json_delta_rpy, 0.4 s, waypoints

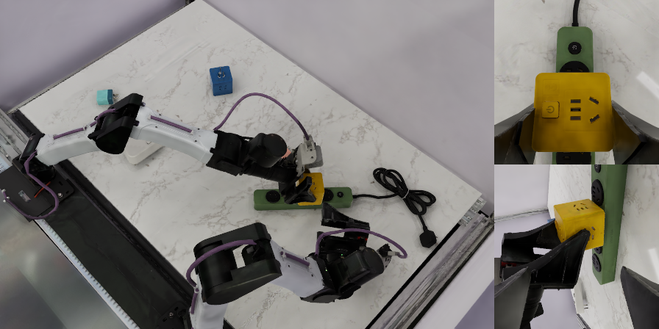R 379 -333 106, 78 54 -33, -26 -20 -95, 86. L 442 -233 76, 67 -60 -44, -67 -74 -1, 60. Camera -149 -602 1175, 40 40 -83, 71 -70 0

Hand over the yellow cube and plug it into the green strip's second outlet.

{"right": {"position": {"x": 0.1, "y": 0.7, "z": 0.0}, "rotation": {"roll": 0.1, "pitch": 0.2, "yaw": 0.0}}, "left": {"position": {"x": -0.1, "y": 0.1, "z": -0.1}, "rotation": {"roll": 0.3, "pitch": -0.1, "yaw": -0.3}, "grip": 0.95}}
